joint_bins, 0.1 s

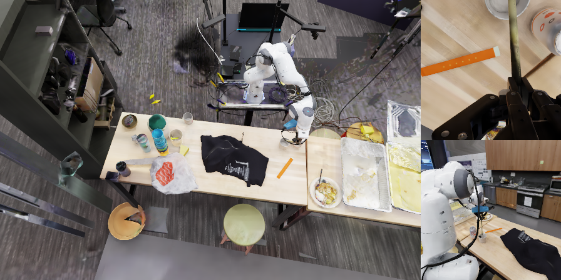R joints 24 5 0 -123 1 137 -10, 534 249 199, 11 8 -99, -56 83 1, 11. Camera 1412 -373 1897, -47 0 -88, 0 100 0

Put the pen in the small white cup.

128 130 128 126 128 131 128 0
